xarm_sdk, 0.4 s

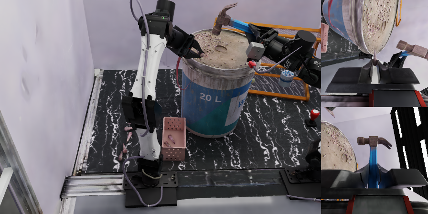R 231 -35 494, 63 74 23, -8 -23 97, 25. L 207 131 428, 49 -63 -60, 29 -53 80, 14. Camera -738 297 997, 76 -3 -65, -4 -100 0
right.set_servo_cartesian([231.2, -35.4, 494.3, 76.9, -4.9, 140.9])
right.set_gripper_position(228)
left.set_servo_cartesian([206.9, 130.9, 428.4, 126.7, -4.6, 34.5])
left.set_gripper_position(130)

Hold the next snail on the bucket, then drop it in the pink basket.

right.set_servo_cartesian([232.7, -35.8, 488.5, 77.5, -5.0, 140.3])
right.set_gripper_position(0)
left.set_servo_cartesian([181.8, 195.7, 356.8, 140.3, 2.7, 58.4])
left.set_gripper_position(0)
